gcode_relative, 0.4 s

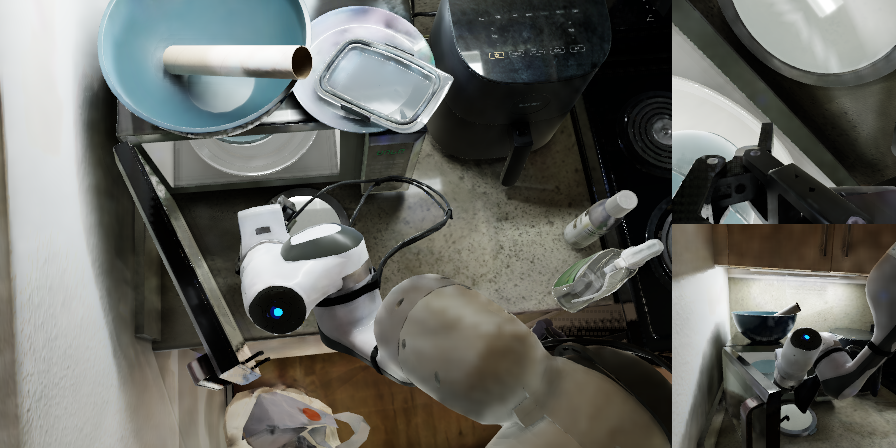R 680 263 104, 60 -4 -80, -47 79 -39, 79. Camera 342 252 1126, 27 -10 -96, -34 -94 0

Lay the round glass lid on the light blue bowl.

G91 G1 X-1.2 Y13.1 Z-20.0 A-0.8 B9.7 C13.2 S79.6
